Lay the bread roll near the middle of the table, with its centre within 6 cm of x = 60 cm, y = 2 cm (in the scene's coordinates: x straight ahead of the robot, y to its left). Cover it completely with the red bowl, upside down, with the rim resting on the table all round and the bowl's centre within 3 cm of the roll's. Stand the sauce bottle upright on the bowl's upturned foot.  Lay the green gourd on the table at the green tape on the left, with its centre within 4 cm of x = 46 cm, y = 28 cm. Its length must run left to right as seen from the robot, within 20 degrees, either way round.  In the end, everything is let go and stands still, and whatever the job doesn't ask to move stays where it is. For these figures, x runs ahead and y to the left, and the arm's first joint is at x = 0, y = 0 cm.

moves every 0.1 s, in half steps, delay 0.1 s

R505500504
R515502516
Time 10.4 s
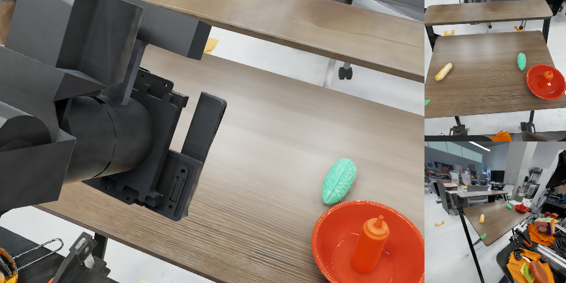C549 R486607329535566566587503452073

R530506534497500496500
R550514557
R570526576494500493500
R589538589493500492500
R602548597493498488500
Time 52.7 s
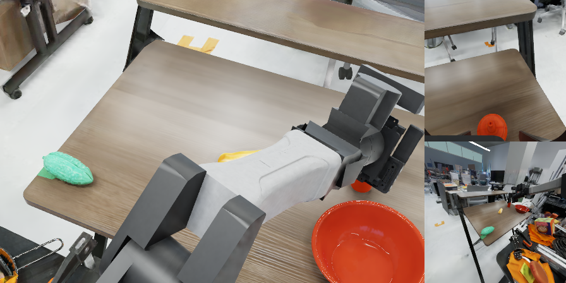C549 R560665380555556561574501433064

R480368477505498494500
R473390467494494493500
R467414458483490494500
R461440448470484493500
R457456437461482493500
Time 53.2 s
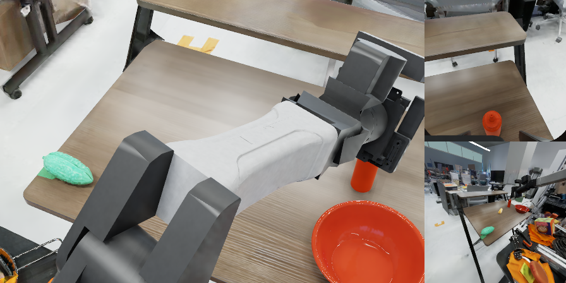C549 R556649375555556562577496436064

R454464429455480492494
R451464430451478490494
R449462431451476490500
R449460431450476489500
R449462429450476489500
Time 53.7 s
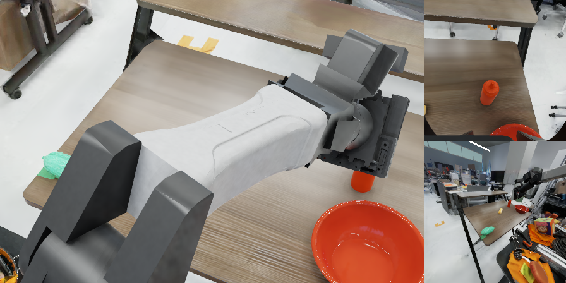C549 R548648363548571552585478452058

R451464426451476488500
R450476423451476488495
R453484422451476488495
R457496428451476488495
R461508433451476486500
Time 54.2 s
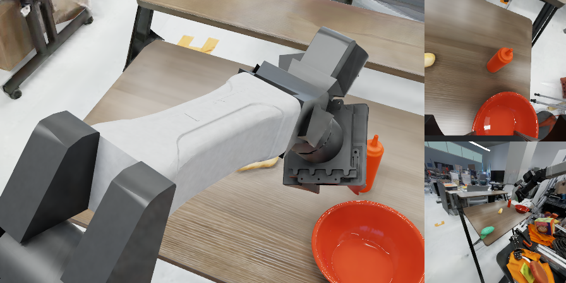C549 R539650351544582536590463475052

R467516440453478487500
R474514448458480487500
R483502461467484486500
R490496469474486485500
R493492472477488487500
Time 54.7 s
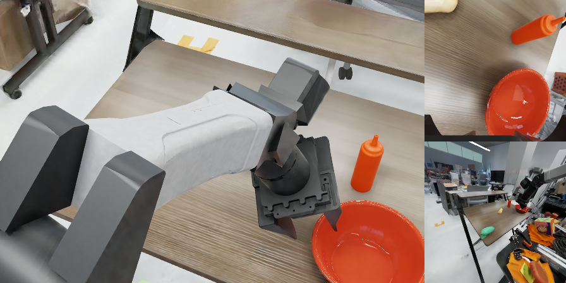C549 R533659341543588520590457498052

R495490478479490488500
R498484486485492489500
R499484488487492490500
R498486490491494491500
R498486490491496491500
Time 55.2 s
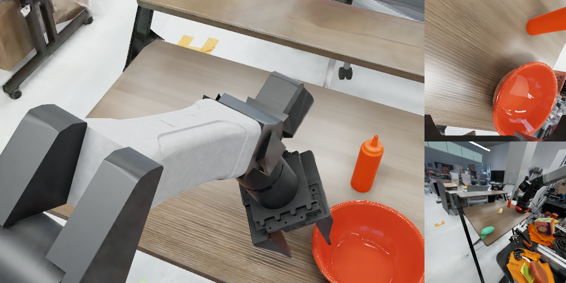C549 R532661337544589513589455509052

R499486493491496491500
R498488495489494490500
R500486496493496492500
R499488497494498493495
R501486498
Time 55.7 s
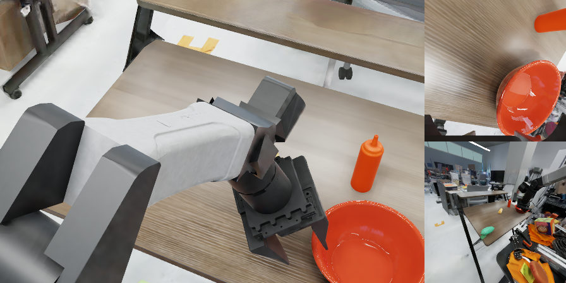C549 R531662336545588511588454513049

R503486499
R503486499
R500486500
R500488500
R500488500
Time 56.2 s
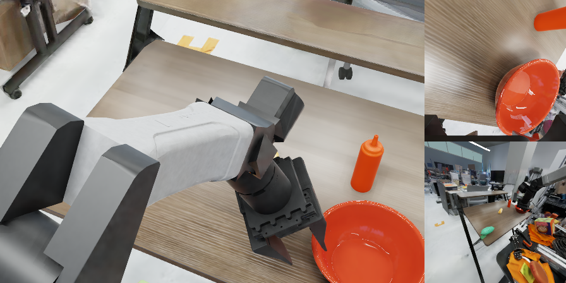C549 R531661336547588509587452514046

R500490500
R503490499
R502490501
R502490501
R500492500
R500492500
R500492500
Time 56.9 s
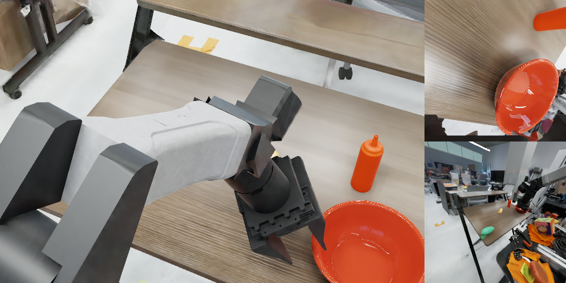C549 R531661336548587509586452514046

hold
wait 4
R503510499
R507516499
R515532501
R521546501
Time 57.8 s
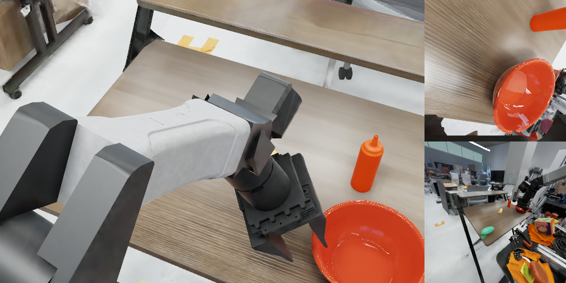C549 R532660336548587510586451514046

R519546502
R521558501
R519562502
R520562505
R515552505
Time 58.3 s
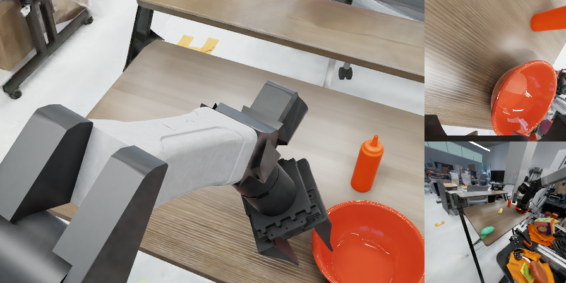C549 R534664336548587510586451514046

R515544505
R518538509
R517542510
R518546509
R517544510
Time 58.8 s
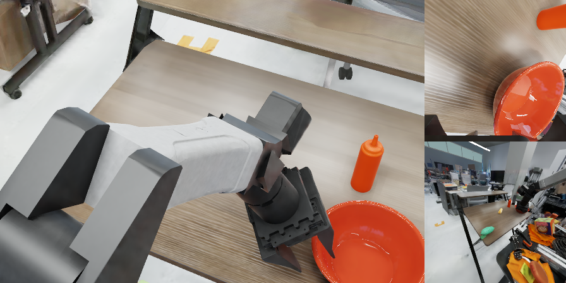C549 R535668336548587509586451515046

R517538510
R516532512
R515526514
R514524513
R514524513
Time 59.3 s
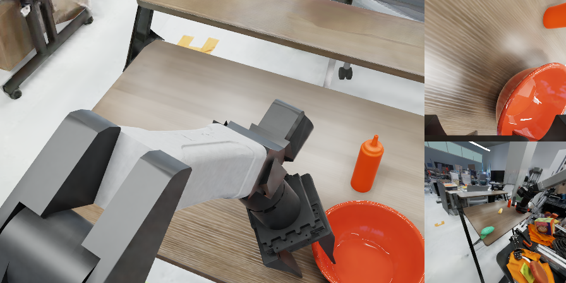C549 R536670336548587509586451515046

R512524512
R511524510
R509520509
R505512503
R503504504
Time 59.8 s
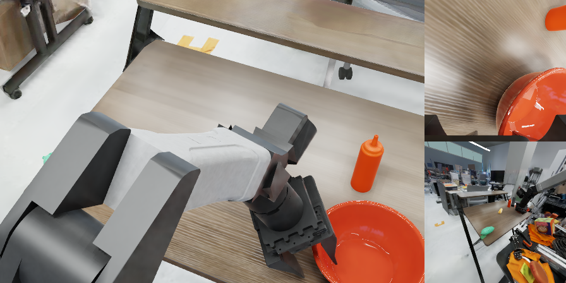C549 R537673337547588509586452514046

R503498504
hold
hold
hold
hold
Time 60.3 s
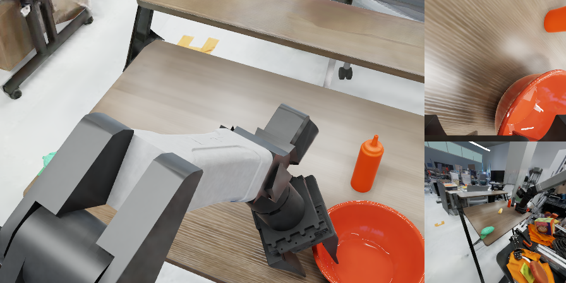C549 R538673337548587510586451514046

hold
R498500499499500502460
R498500499499500502460
R498500499499500502466
R497502496497500501488
R494506495496500503494
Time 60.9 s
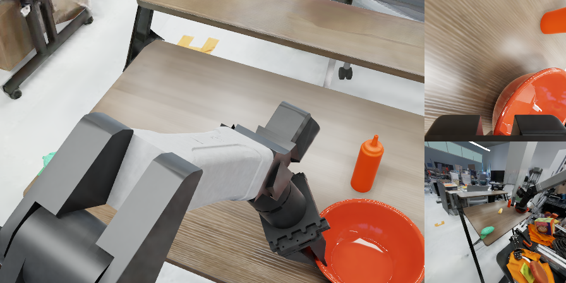C549 R538672338548587511586451514006

R494504495496500503494
R494506493496500503494
R494494493
R494484493
R494460495
R495438496
R496430498
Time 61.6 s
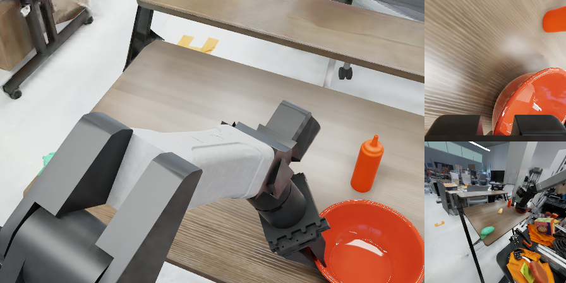C549 R537671337546588509587453515006

R500426500
R503432504506500496494
R506440507508500493494
R512442512511500490494
R513444515511500490494
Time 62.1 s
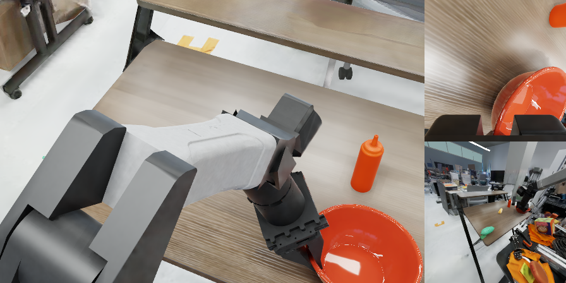C549 R536669335543590505589457517006

R515444516511500490494
R515444516511500490494
R515448514510500489494
R512460512509500491494
R510482507505500494494
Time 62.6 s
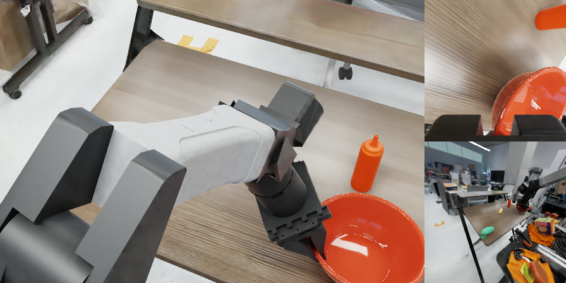C549 R537662337545589510587454515006

R507500503
R504508502
R503508499
R503508499
R501510498
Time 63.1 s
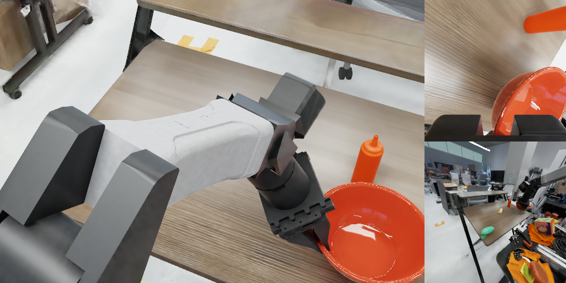C549 R537661338547588511586452514006

R499510497
R499510497
R497510496
R497510496
R497510496
R493492501502504501494
R489474504505508498494
R481462513519518493494
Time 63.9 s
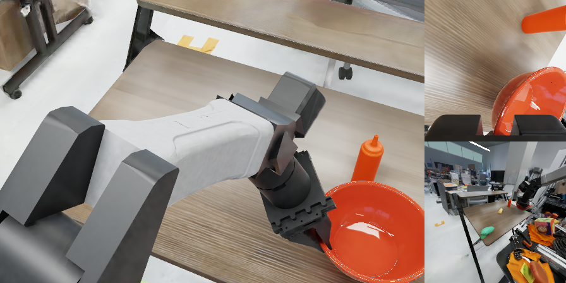C549 R538660338548587511586451514006

R475450519528526491494
R468440531541530488494
R466432539549532486494
R470432545555532486494
R472436544557534487494
